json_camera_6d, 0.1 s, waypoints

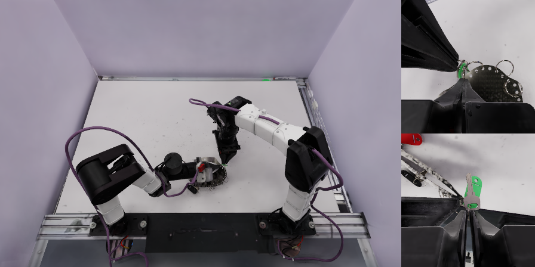R 89 98 796, -8 59 80, 99 -7 15, 3. L 65 127 802, 98 -9 18, 11 99 -12, 1. Camera 854, 0 -52 -86
{"right": {"position": [0.089, 0.098, 0.796], "rotation": [-0.142, -0.803, 0.578, 0.987, -0.068, 0.148], "gripper": 0.003}, "left": {"position": [0.065, 0.127, 0.802], "rotation": [0.169, -0.138, -0.976, 0.111, 0.987, -0.120], "gripper": 0.001}}

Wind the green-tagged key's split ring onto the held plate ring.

{"right": {"position": [0.090, 0.102, 0.796], "rotation": [-0.141, -0.789, 0.599, 0.987, -0.069, 0.142], "gripper": 0.000}, "left": {"position": [0.065, 0.130, 0.803], "rotation": [0.189, 0.027, -0.982, 0.079, 0.996, 0.043], "gripper": 0.000}}
